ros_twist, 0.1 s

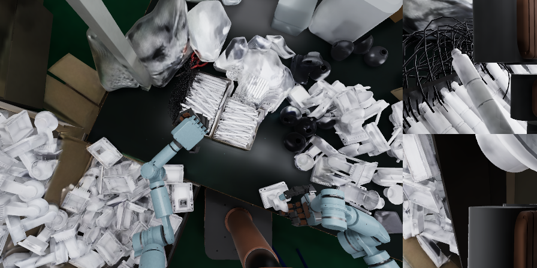R 271 -77 145, -1 97 -23, 77 15 62, 77, tips -71 -62 115, -97 -158 118, -68 -159 116, -14 -81 61, 5 -92 53. L 620 299 153, 51 33 -79, 81 -50 31, 5, tips -71 88 93, -69 108 104, -42 103 94, -12 82 61, 8 92 54. Camera 499 264 1082, 7 0 -100, 1 -100 0

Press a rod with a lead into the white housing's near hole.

right_twist: {linear: {x: 0.000, y: 0.000, z: 0.000}, angular: {x: 0.00, y: 0.00, z: 0.00}}
right_gripper: {position: 0.075}
right_thumb: {thumb_x: 0.000, thumb_y: 0.000, thumb_z: 0.000}
right_index: {index_x: 0.000, index_y: 0.000, index_z: 0.000}
right_middle: {middle_x: 0.000, middle_y: 0.000, middle_z: 0.000}
right_ring: {ring_x: 0.000, ring_y: 0.000, ring_z: 0.000}
right_little: {little_x: 0.000, little_y: 0.000, little_z: 0.000}
left_twist: {linear: {x: -0.002, y: -0.012, z: 0.009}, angular: {x: 0.00, y: 0.00, z: 0.00}}
left_gripper: {position: 0.005}
left_thumb: {thumb_x: 0.000, thumb_y: 0.000, thumb_z: 0.000}
left_index: {index_x: 0.000, index_y: 0.000, index_z: 0.000}
left_middle: {middle_x: 0.000, middle_y: 0.000, middle_z: 0.000}
left_ring: {ring_x: 0.000, ring_y: 0.000, ring_z: 0.000}
left_little: {little_x: 0.000, little_y: 0.000, little_z: 0.000}
